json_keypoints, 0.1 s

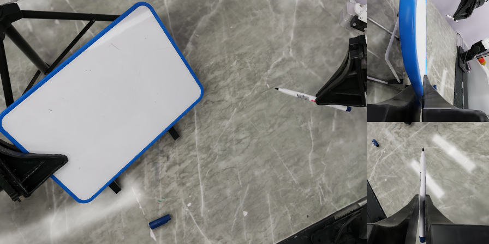R 248 -324 119, 39 79 -47, 64 -60 -48, 9. L 338 128 143, 21 -97 -11, -66 -22 72, 3. Camera 143 -4 755, 25 -12 -96, -44 -90 0
{"right": {"points": [200.8, -419.6, 174.7, 238.4, -315.8, 125.5, 256.8, -332.8, 111.8]}, "left": {"points": [313.1, 244.3, 156.3, 330.6, 125.1, 151.4, 345.8, 130.3, 134.8]}}

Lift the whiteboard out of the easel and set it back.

{"right": {"points": [200.7, -419.6, 174.6, 241.1, -318.3, 123.4, 254.0, -330.3, 113.8]}, "left": {"points": [269.3, 224.4, 174.8, 283.4, 104.9, 170.4, 296.8, 108.7, 156.1]}}
